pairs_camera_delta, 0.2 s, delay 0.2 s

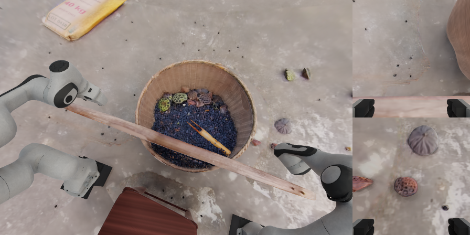R 748 228 1131, 15 13 98, 97 15 -17, 78. L -443 -87 906, -1 38 93, 94 32 -12, 78. Camera 1310, 0 -40 -92

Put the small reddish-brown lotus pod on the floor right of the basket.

R: position x=+2 y=-1 z=+3 rotation rx=+0.2 ry=+0.0 rz=-0.1 grip=+1
